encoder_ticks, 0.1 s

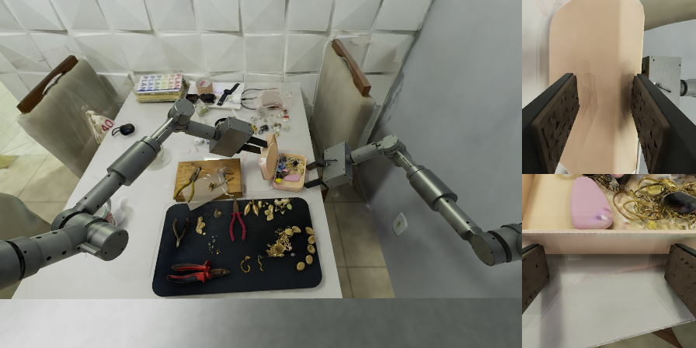R joints 132 -92 -82 -36 65 69 -90, 659 -177 -15, 14 69 -71, 98 -20 0, 78. L joints 33 113 -103 -42 -52 59 -6, 703 5 96, 19 -83 -52, -10 -55 83, 33. Torso joints 264. Base. Head 0 52. Camera 85 1 720, 62 0 -78, 0 -100 -1
3554,1004,1115,1642,2789,2838,1019,78,2429,3339,873,1566,1457,2725,1976,33,264,0,0,2048,2048,2634

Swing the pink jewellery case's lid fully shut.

3554,1004,1115,1642,2789,2838,1019,78,2419,3344,844,1598,1418,2717,2013,33,264,0,0,2048,2048,2634
